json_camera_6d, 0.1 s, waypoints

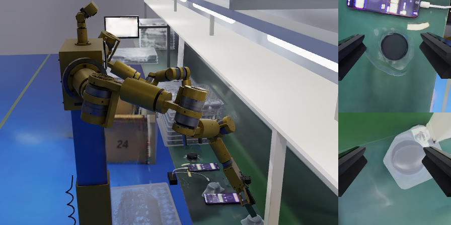R 336 387 1579, 49 84 23, -15 34 -93, 72. L 125 165 2072, 11 99 2, -95 11 -29, 72. Camera 958, 0 -94 -34
{"right": {"position": [0.336, 0.387, 1.579], "rotation": [0.857, -0.422, -0.294, -0.152, 0.338, -0.929], "gripper": 0.072}, "left": {"position": [0.125, 0.165, 2.072], "rotation": [0.290, -0.009, -0.957, -0.951, 0.107, -0.289], "gripper": 0.072}}

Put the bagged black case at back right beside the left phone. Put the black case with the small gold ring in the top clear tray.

{"right": {"position": [0.339, 0.392, 1.557], "rotation": [0.845, -0.413, -0.340, -0.203, 0.340, -0.918], "gripper": 0.072}, "left": {"position": [0.125, 0.166, 2.072], "rotation": [0.283, -0.007, -0.959, -0.954, 0.105, -0.282], "gripper": 0.073}}
